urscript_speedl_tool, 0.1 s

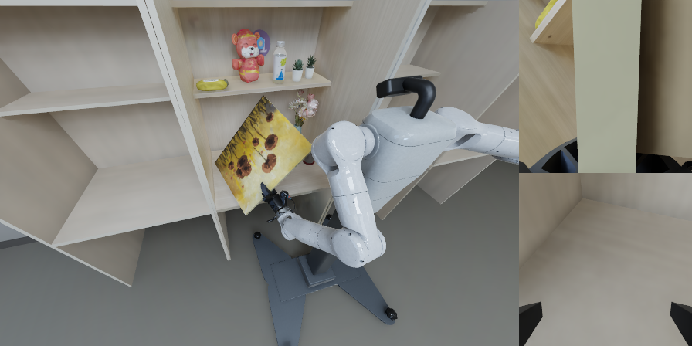R 741 617 929, -48 60 64, 81 1 59, 89. L 18 653 596, -52 -25 81, 59 58 56, 16. Camera 821, 0 69 72, 100 0 0

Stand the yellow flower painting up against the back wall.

speedl(in_tool([0.000, 0.000, 0.000, 0.00, 0.00, 0.00]), a=5) # right
rq_move(1) # right
speedl(in_tool([0.035, -0.025, -0.002, -0.01, -0.16, -0.37]), a=5) # left
rq_move(255) # left
